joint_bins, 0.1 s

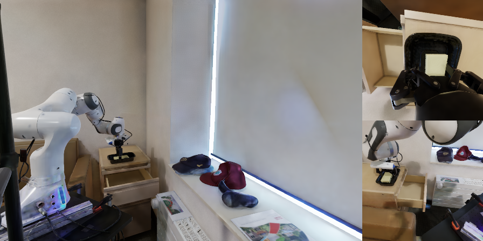R joints 40 65 -22 -71 31 133 39, 682 315 19, 3 6 -100, 54 84 6, 86. Camera -380 -806 543, 88 45 -13, 45 -89 2

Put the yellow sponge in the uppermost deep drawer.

128 128 128 128 128 128 128 254
